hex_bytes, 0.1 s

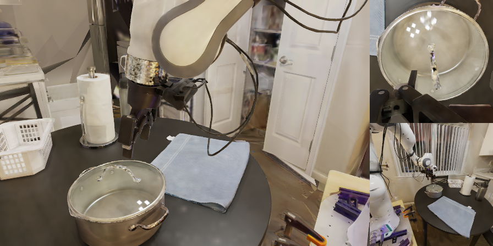R -114 293 510, -20 98 2, -25 -3 -97, 88. Camera 539, 0 41 91, 100 0 0

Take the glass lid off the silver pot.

7C37F28477FB8027C8000
